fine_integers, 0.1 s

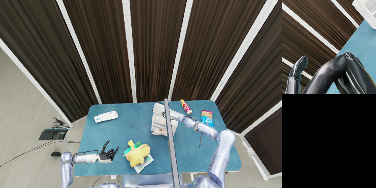R 557 -81 315, 32 -12 -94, 36 93 0, 28, tips -15 94 110, -32 120 137, -33 83 83, -47 78 71, -63 78 62. L 317 281 255, 93 -38 -2, -27 -62 -74, 83, tips 18 77 131, 28 145 138, 35 82 82, 45 77 65, 61 80 55. Camera -57 69 1289, 63 -1 -78, -4 -100 -3
55742,-8146,31453,5104,27473,-842,2829,-1519,9412,11024,-3168,12018,13657,-3325,8297,8311,-4656,7770,7076,-6273,7844,6213,31675,28134,25492,-16796,11749,-19502,8278,1783,7697,13120,2840,14502,13839,3468,8203,8175,4521,7709,6512,6069,8047,5450

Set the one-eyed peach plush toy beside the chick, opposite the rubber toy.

55636,-8097,31581,5058,27491,-880,2374,-1521,9410,11030,-3168,12054,13667,-3325,8297,8311,-4655,7770,7076,-6269,7844,6208,31672,28109,25497,-16792,11753,-19507,8076,1786,7670,13141,2820,14580,13829,3468,8203,8175,4521,7709,6511,6069,8047,5450
